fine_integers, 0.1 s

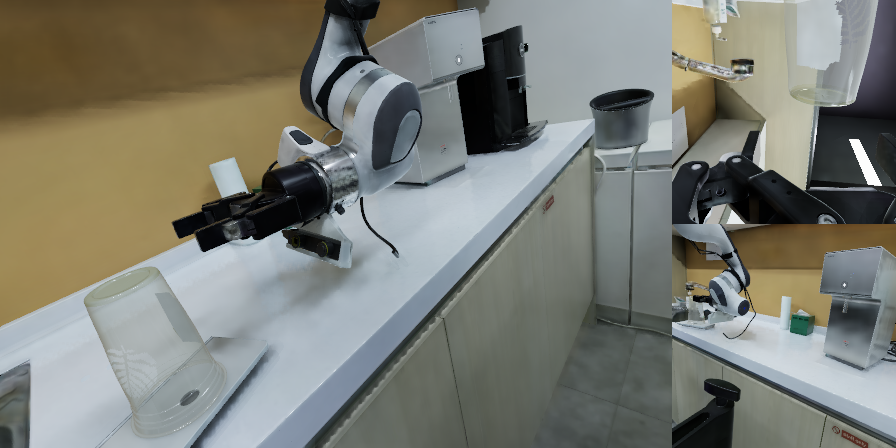R 554 352 176, 8 100 4, -100 8 -2, 83. Camera 193 442 254, 74 -59 -31, -67 -70 -26
55394,35240,17574,-11346,11986,11506,8270

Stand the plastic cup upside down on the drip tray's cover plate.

53959,34353,18895,-11381,12214,11692,8280
